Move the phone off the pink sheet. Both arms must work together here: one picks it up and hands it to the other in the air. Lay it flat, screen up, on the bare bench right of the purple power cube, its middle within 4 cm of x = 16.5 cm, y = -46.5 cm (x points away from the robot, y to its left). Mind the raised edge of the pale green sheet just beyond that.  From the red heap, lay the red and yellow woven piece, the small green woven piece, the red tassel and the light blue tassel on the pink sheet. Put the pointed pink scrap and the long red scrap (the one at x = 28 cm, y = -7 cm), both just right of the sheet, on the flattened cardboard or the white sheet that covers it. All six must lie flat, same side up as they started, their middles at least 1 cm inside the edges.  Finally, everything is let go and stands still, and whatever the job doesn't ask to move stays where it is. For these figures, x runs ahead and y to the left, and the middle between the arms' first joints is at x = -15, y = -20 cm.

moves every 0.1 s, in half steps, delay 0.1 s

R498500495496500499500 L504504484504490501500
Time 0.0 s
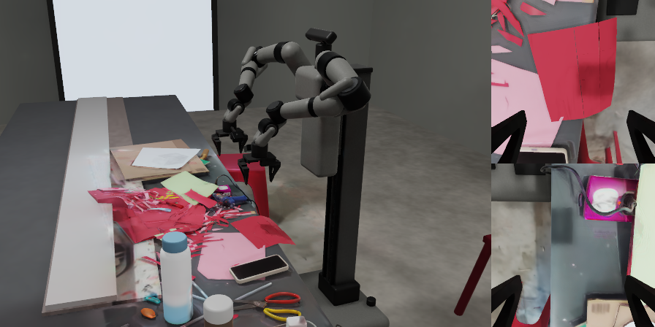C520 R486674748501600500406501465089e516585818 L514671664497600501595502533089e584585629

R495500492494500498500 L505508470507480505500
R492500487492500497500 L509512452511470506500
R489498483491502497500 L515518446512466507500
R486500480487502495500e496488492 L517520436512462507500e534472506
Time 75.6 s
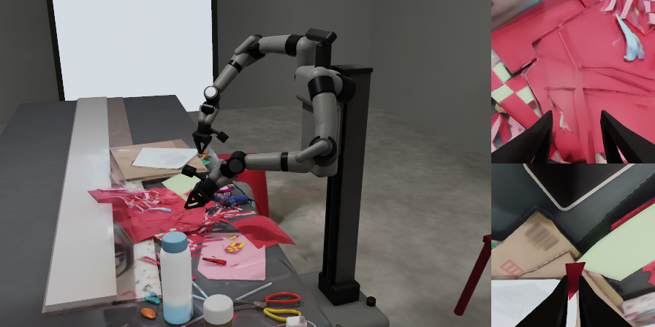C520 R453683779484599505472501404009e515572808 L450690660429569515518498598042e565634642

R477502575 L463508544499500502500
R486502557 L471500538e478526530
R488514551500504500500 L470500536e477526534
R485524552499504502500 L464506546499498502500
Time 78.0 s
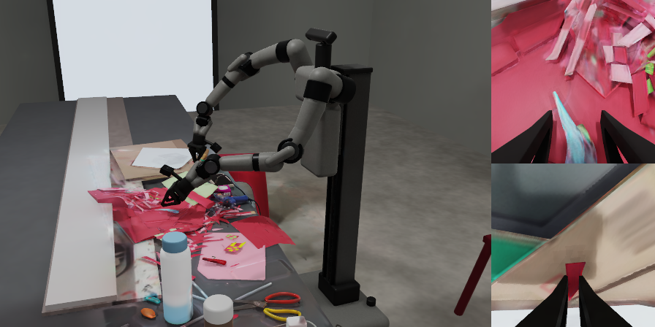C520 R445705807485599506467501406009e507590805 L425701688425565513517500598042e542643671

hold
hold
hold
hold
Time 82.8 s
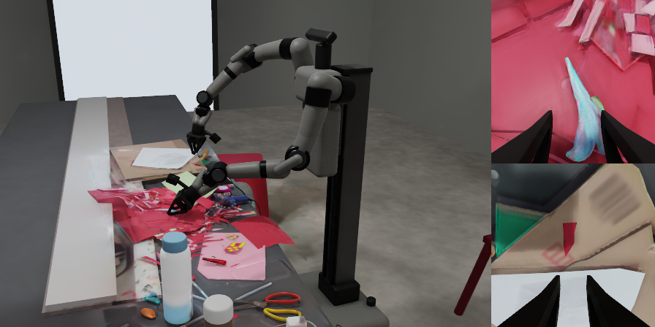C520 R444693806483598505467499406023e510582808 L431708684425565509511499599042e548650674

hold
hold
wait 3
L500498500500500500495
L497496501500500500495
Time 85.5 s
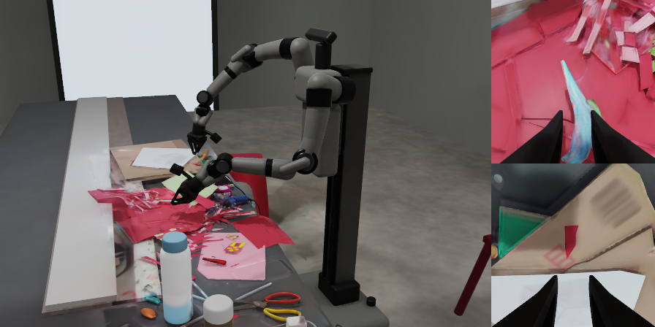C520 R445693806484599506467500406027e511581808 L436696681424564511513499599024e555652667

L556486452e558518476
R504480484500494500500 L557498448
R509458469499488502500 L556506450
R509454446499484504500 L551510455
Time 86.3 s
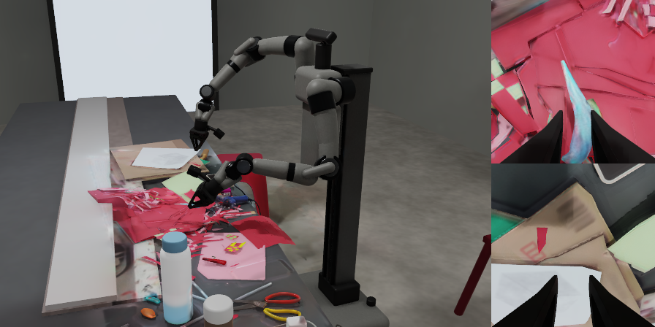C520 R448684792482598504478500402027e514574809 L453692663424564509512500599024e573654657

R519502424500490500500 L537506469
R514502445500492500500 L524504481
R512500445498492499500 L522504480
R512500438500492500500 L527502478
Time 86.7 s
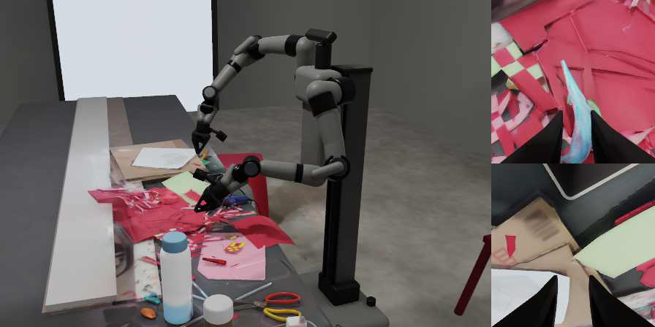C520 R451683780481598503483500401027e514573808 L459693657424565509512501599024e579653653

R518500421500490500500 L533502467
R514502437498492499500 L524506481
R514502445500492500500 L524506485
R514502439502492501500 L529500479
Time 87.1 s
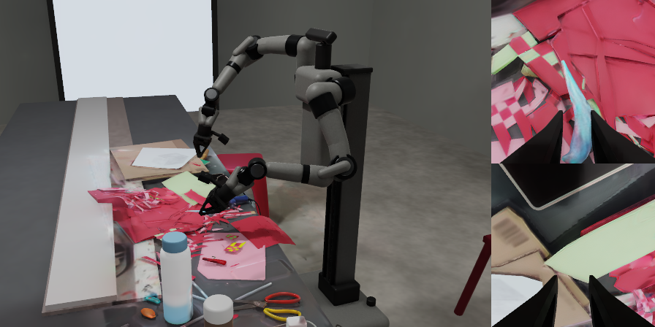C520 R453683769480598502488499401027e512573805 L463693651424565508511501599024e583652651

R519500424500490500500 L533500467
R517502436498490499500 L525506479
R512500443498492499500 L524506487
R511498436499492502500 L526502480
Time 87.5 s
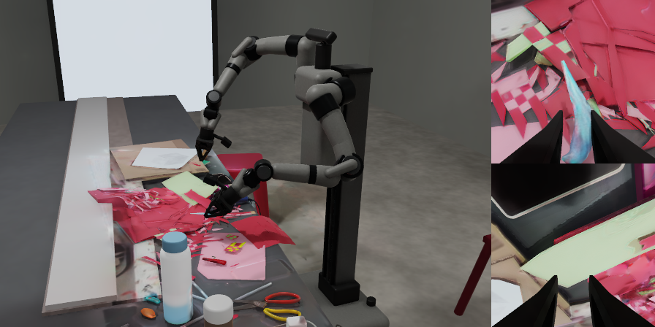C520 R456684758480598502493500400027e510573802 L468693646424565509512501599024e589651649

R519500420500490500500 L534502465
R517500436498490499500 L526504482
R511498440497492501500e486512486 L524504487
R512500436499492502500 L526502480
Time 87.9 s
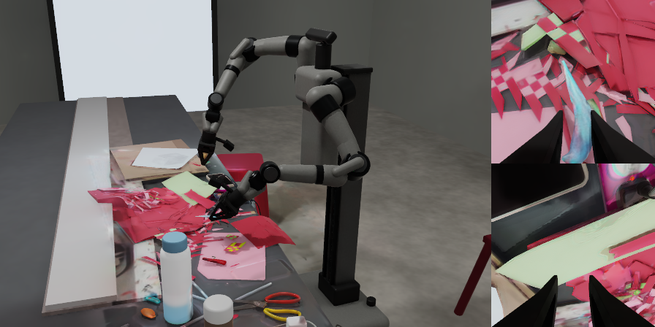C520 R459684748480598501498501400027e507574798 L473693640424565508511501599024e593649647

R519502418498490499500 L535504468
R523510442499492497500 L526506482
R519506443498492499500 L524506487
R518504434500492500500 L526500480
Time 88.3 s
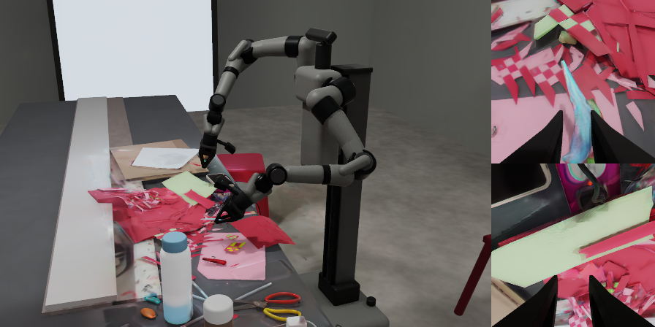C520 R460683736478598500502500400027e504576794 L478693635424565508511500599024e598647646

R519504418500490500500 L535502468
R518504438499492497500 L524504485
R518506445499492497500 L523508489
R518506438500492500500 L526502480502504501500
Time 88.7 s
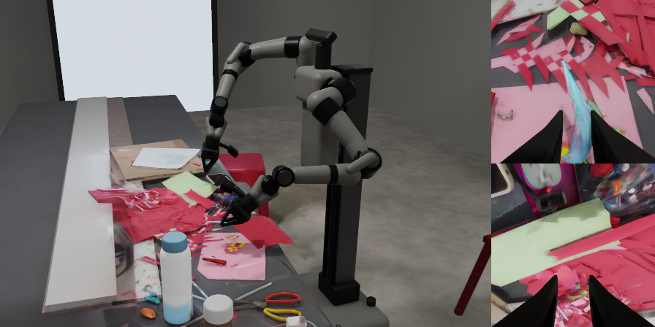C520 R463683724477597499508500400027e501578788 L483693629424565508511500599024e602646645

R521504418498490499500 L535502468
R517502440498492499500 L524506481
R513504447500494500500 L524510487
R513506441500494500500 L529508479
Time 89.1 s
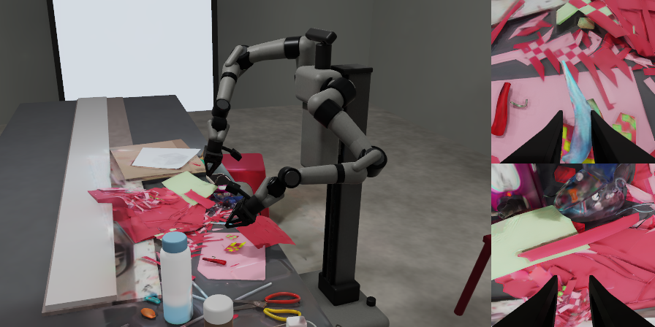C520 R466683712477597497513500401027e499580782 L487692625424564509513501599024e606644644

R519504420498492499500 L538508465
R519504441499494497500 L526510480
R515506446501494498500 L525510484
R514506439500494500500 L530506477
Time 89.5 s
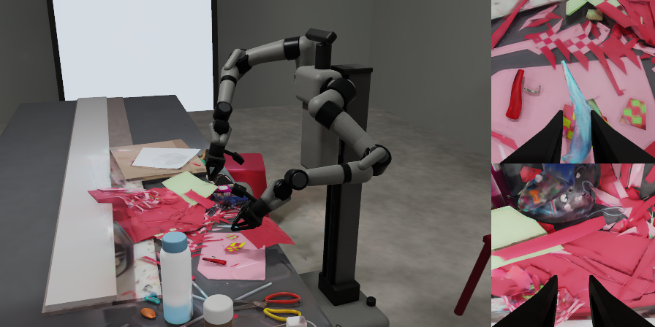C520 R468683701477597496517500401027e497583775 L492692619424564509513501599024e609643644

R519504420498490499500e491532454 L536508464
R522504440498492499500 L526510480
R520506445498492499500 L524514485
R515506442500492500500 L525512477
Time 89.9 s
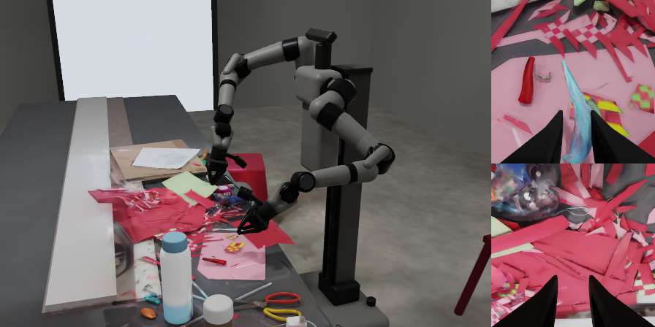C520 R471682689477597494521499402027e496587767 L496692614424564510513501599024e612642645

R518508426500490500500 L531514467
R523502438499492497500 L522512480
R521510444499492497500 L518520485
R515520442500490500500 L517524483
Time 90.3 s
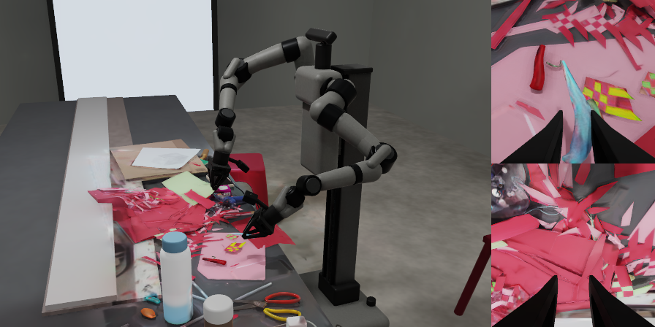C520 R473683678476597493526500403027e496590759 L500694610424564510513500599024e613641645

R516524433500490500500 L520528475
R528536429499488497500 L516532480
R521552437498488499500 L510538484
R516550457499490497500 L506528489
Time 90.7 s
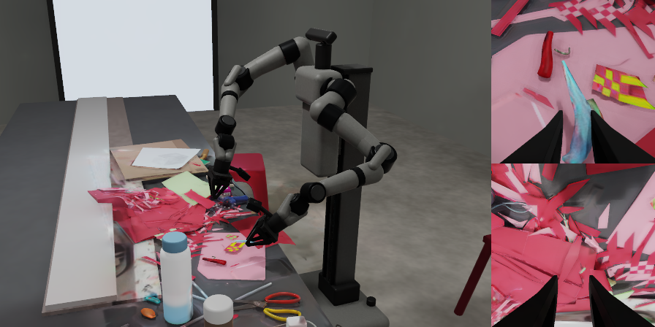C520 R474688667475597493531501405027e498596749 L503699605424564510513499599024e613642645

R516550468499492497500 L500520489
R511546470496492499500 L496520492
R513548475497494497500 L498524493
R514532484499496496500 L499512496
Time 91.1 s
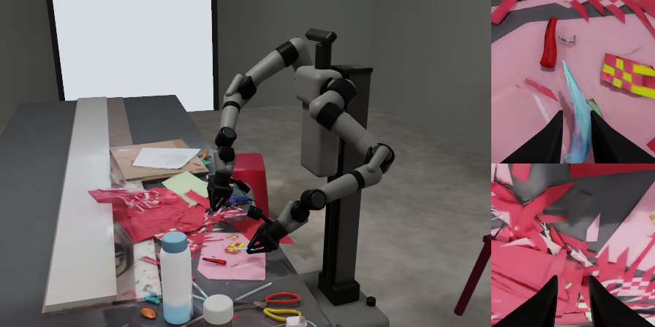C520 R474696662474596492535502406027e500602743 L504703604424564510513500599024e611642644

R512524485497496497500 L499508497
R508522484496496499500 L499510497
R507528488 L499514497
R510524489499496497500 L498512499
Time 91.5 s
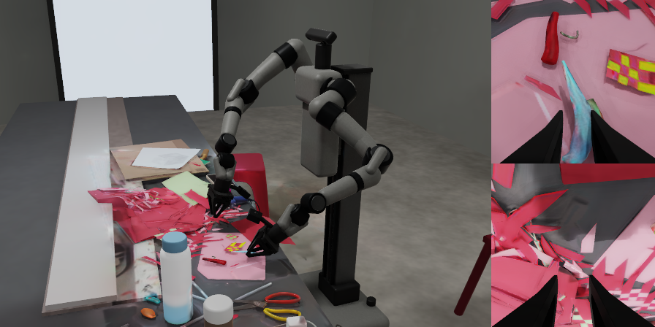C520 R474702661474596491537501407027e502606739 L504706603424564510513500599024e610642644

R511516487497496497500 L498506499
R510514489 L500506500
R508514490 L500508500
R508514490 L500508500
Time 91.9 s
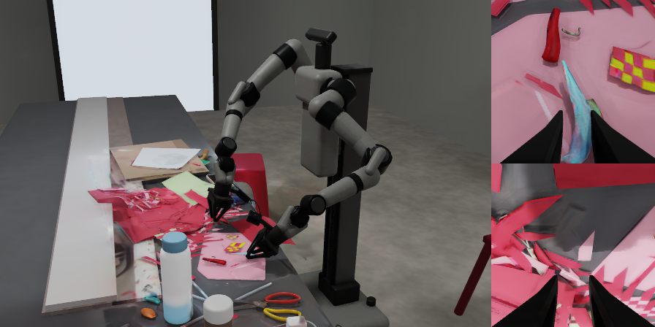C520 R474705660475596491538501407027e504608737 L503707602424564510513500599024e609643644

R510514489499496497500 L501506498
R510512491 L500506500
R509508493 L499506502
R509504493
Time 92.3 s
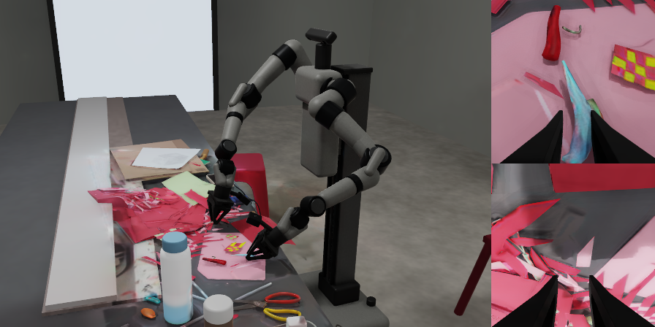C520 R474707659475596491539502408027e505610736 L503708602424564510513500599024e609643644

R508502495
R508502495
R508502495
R506502494
R506502496
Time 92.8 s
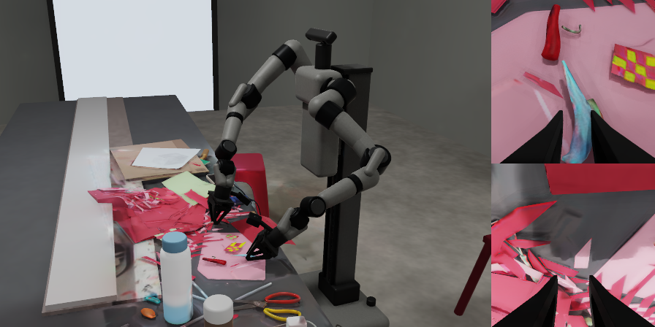C520 R475707659475596490539501408027e505610735 L503708602424564510513500599024e608643645

hold
hold
hold
R498502499 L500500500500502500515
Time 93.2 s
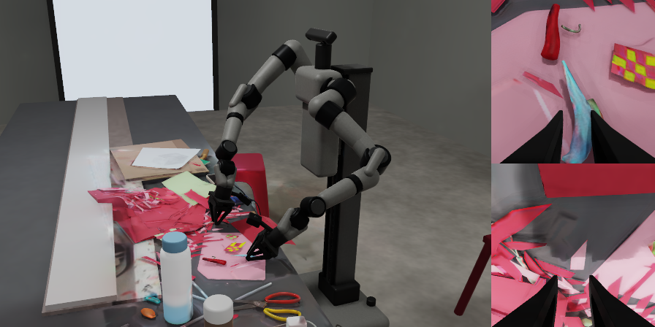C520 R475707658476596490540500408027e505610735 L503709602424564510513500599024e608643645

R497506497 L500500500500502500515
R497508497 L507480498500500500511
R500510494 L514460497
R501510492500502500500 L518442492499500496500
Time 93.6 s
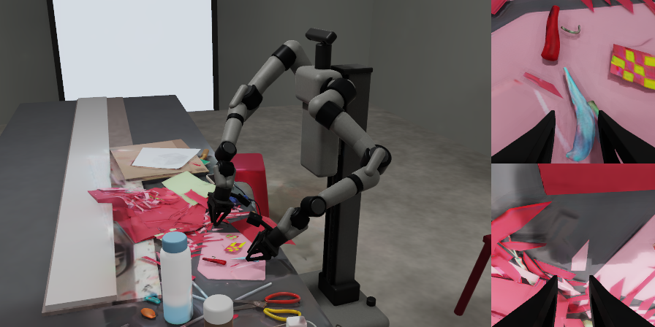C520 R474708658476596490539500408027e506611734 L504706602424564510513500599037e609643644

R500508494 L519440488501502492500
R501506496 L514452490500504494500
R499506497 L508460479500504489500
R499506497 L503466475501504485500
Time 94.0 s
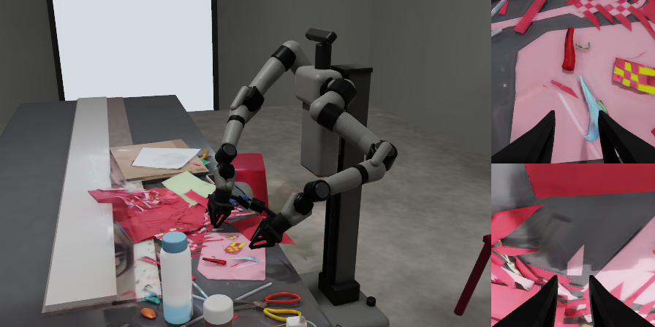C520 R474710657475596490538500408027e507612732 L506695597426567509514501599038e612638642

R501506498 L498460470500504489500
R503504497 L494460470498502495500
L496474475498500493500
R500502500 L499482480501500492500
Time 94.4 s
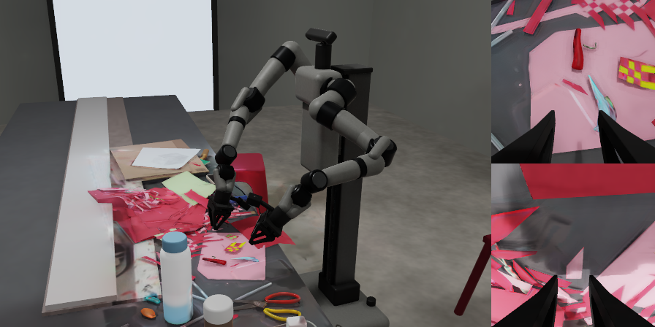C520 R474711657475596490538500408027e508612731 L506688592431572510516501599038e610633638

L498482482500502494500
R500502500 L497484486499502496500
R500502500 L497490490
R500502500 L499494491501500496500
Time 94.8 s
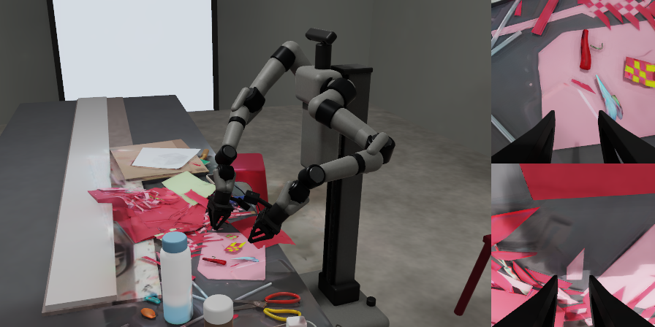C520 R474711657475596490538500408027e508612731 L506685589434574511517501599038e608630635

R500502500 L501494492501500496500
R500502500 L501492492499500496500
R501502498 L499492491
L500494494501500496500
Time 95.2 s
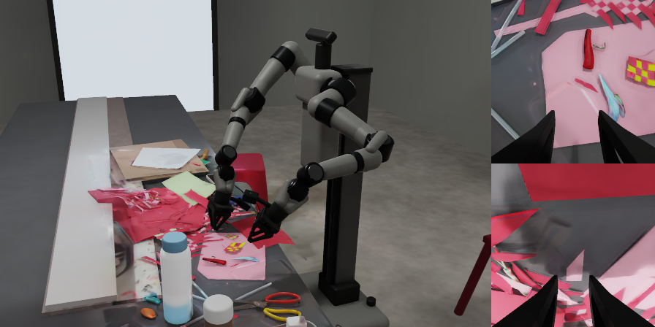C520 R474712657475596490538500408027e508613731 L505684588435575511517501599038e607628634

L501496496
hold
hold
hold
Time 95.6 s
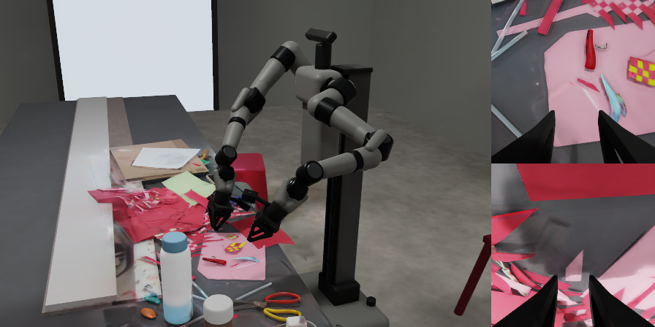C520 R474712657475596490538500408027e508613731 L505683587436576511517501599038e606627633

hold
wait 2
R500506500500500500495
R501510503500500500495
R501508503501500498495
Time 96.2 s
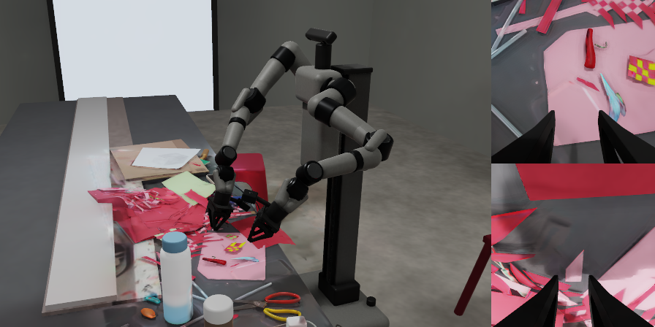C520 R474712657475596490538500408024e509613730 L505683587436576511517500599038e606627633

R502504501500500500495
R499502502500500500495
R500502500500500500495
R500500500500500500495
